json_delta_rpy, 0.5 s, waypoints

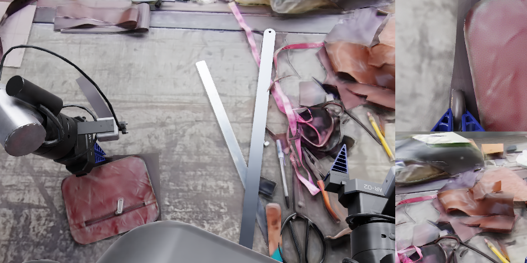R 434 -215 200, 95 15 -29, 16 -99 0, 103. L 285 295 19, 19 -32 -93, -85 -53 1, 9. Camera 129 1 861, 33 13 -94, 37 -93 0

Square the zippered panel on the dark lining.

{"left": {"position": {"x": 1.4, "y": -0.4, "z": 1.2}, "rotation": {"roll": 0.0, "pitch": -0.4, "yaw": 0.0}, "grip": 0.20}}
